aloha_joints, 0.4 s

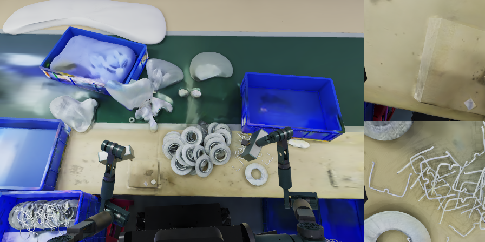R joints -71 66 90 -113 39 120 -39, 446 -344 124, 14 17 -98, 83 -56 2, 80. L joints -106 -101 115 -118 5 134 -34, 416 309 131, 6 -1 -100, 18 -98 2, 80. Camera 77 13 1282, 43 -2 -90, -5 -100 0
[-1.852, -1.764, 2.014, -2.061, 0.094, 2.337, -0.596, 1.00, -1.235, 1.156, 1.574, -1.980, 0.678, 2.099, -0.677, 1.00]

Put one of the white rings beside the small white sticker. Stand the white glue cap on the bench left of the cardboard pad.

[-1.848, -1.743, 2.238, -2.068, -0.007, 2.305, -0.545, 1.00, -1.413, 1.053, 1.621, -2.091, 0.932, 1.815, -1.050, 1.00]
